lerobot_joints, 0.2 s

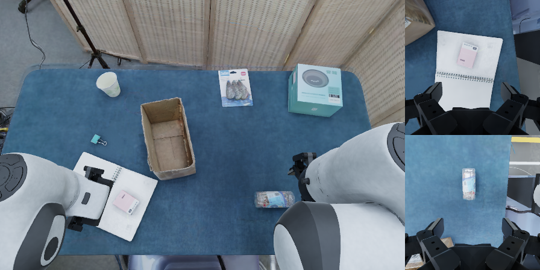R joints 1 -40 -1 -154 -1 113 46, 331 -251 319, 1 0 -100, -100 0 -1, 85. L joints -4 -32 0 -164 1 133 54, 333 229 212, 1 1 -100, -97 24 -1, 85. Camera 267 -33 863, 35 -2 -94, -1 -100 2
{"right_j1.pos": 0.8, "right_j2.pos": -40.4, "right_j3.pos": -0.9, "right_j4.pos": -153.6, "right_j5.pos": -0.9, "right_j6.pos": 113.3, "right_j7.pos": 45.8, "right_grip.pos": 100, "left_j1.pos": -4.3, "left_j2.pos": -31.6, "left_j3.pos": 0.3, "left_j4.pos": -164.3, "left_j5.pos": 0.6, "left_j6.pos": 133.3, "left_j7.pos": 54.4, "left_grip.pos": 100}

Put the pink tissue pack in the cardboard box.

{"right_j1.pos": 0.8, "right_j2.pos": -40.4, "right_j3.pos": -0.9, "right_j4.pos": -153.6, "right_j5.pos": -0.9, "right_j6.pos": 113.3, "right_j7.pos": 45.8, "right_grip.pos": 100, "left_j1.pos": -6.2, "left_j2.pos": -22.0, "left_j3.pos": 0.7, "left_j4.pos": -166.3, "left_j5.pos": 0.9, "left_j6.pos": 144.5, "left_j7.pos": 59.2, "left_grip.pos": 100}
